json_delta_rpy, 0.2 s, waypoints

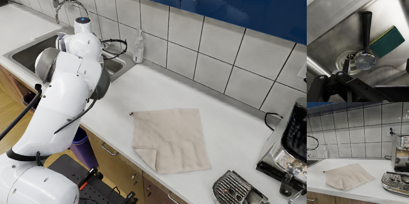R 615 514 74, 4 23 -97, -81 58 11, 88. Camera 2 -362 832, 58 39 -72, 56 -83 0

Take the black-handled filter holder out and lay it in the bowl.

{"done": true}
